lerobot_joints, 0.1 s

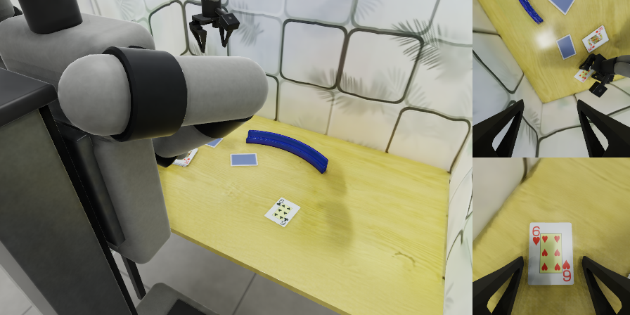R joints 18 -41 -36 -58 -28 47 13, 427 268 16, 50 30 -81, 52 -85 1, 79. L joints -97 13 -107 -40 33 -14 -70, 555 140 303, 1 0 -100, -91 43 -1, 75. Camera -262 -383 644, 68 37 -63, 48 -88 0
{"right_j1.pos": 18.2, "right_j2.pos": -40.7, "right_j3.pos": -36.5, "right_j4.pos": -57.9, "right_j5.pos": -28.1, "right_j6.pos": 46.7, "right_j7.pos": 13.2, "right_grip.pos": 87, "left_j1.pos": -96.6, "left_j2.pos": 12.5, "left_j3.pos": -106.9, "left_j4.pos": -40.1, "left_j5.pos": 33.1, "left_j6.pos": -14.0, "left_j7.pos": -70.1, "left_grip.pos": 83}

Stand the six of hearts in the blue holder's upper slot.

{"right_j1.pos": 18.2, "right_j2.pos": -40.2, "right_j3.pos": -36.3, "right_j4.pos": -58.4, "right_j5.pos": -28.0, "right_j6.pos": 46.0, "right_j7.pos": 12.4, "right_grip.pos": 89, "left_j1.pos": -96.2, "left_j2.pos": 12.5, "left_j3.pos": -106.5, "left_j4.pos": -39.3, "left_j5.pos": 33.0, "left_j6.pos": -14.5, "left_j7.pos": -70.9, "left_grip.pos": 85}
